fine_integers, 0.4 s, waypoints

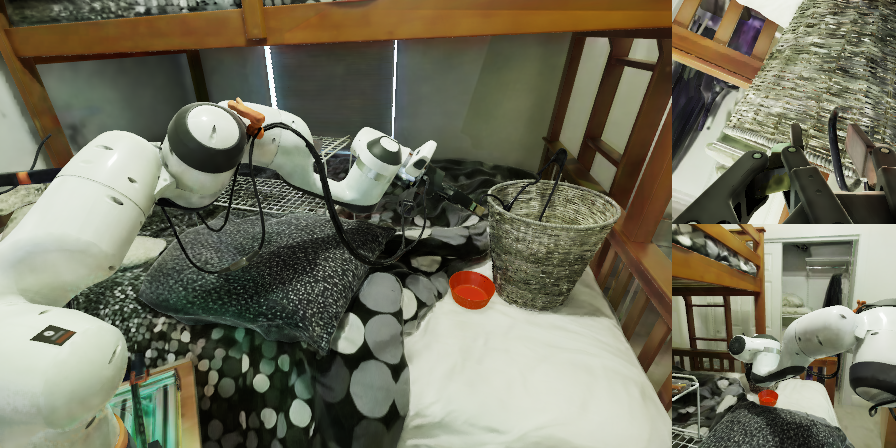R 834 210 235, 66 -57 -49, 45 82 -34, 37. Camera 233 -357 629, 32 81 -48, 92 -39 -5
83390,21019,23459,3254,21327,-6668,3723

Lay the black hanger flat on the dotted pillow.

85230,20808,22661,3015,21170,-6837,3700
